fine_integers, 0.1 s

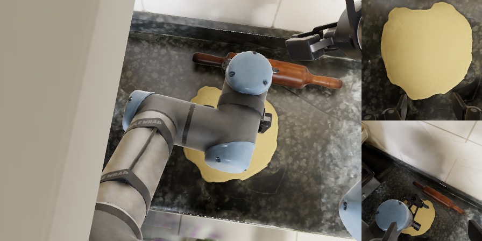R 378 -318 618, 48 -1 -88, -1 -100 0, 88. L 405 -232 173, -1 0 -100, -52 -85 0, 61. Camera 118 12 1336, 29 -12 -95, -39 -92 0
37763,-31751,61833,30363,-215,7799,8758,40480,-23216,17309,-30233,8468,119,6052

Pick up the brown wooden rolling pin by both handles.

37928,-32424,60187,30368,232,7580,5960,41208,-23261,17122,-29930,9214,-147,6048
